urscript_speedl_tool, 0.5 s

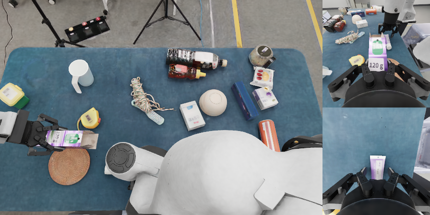R -88 820 70, 0 100 0, -2 0 -100, 70. L -335 721 164, 72 69 -4, -5 0 -100, 52. Camera 844, 1 93 36, 100 -1 0

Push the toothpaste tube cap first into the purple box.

speedl(in_tool([0.000, 0.000, 0.000, 0.00, 0.00, 0.00]), a=5) # right
rq_move(165) # right
speedl(in_tool([0.000, 0.000, 0.000, 0.00, 0.00, 0.00]), a=5) # left
rq_move(218) # left
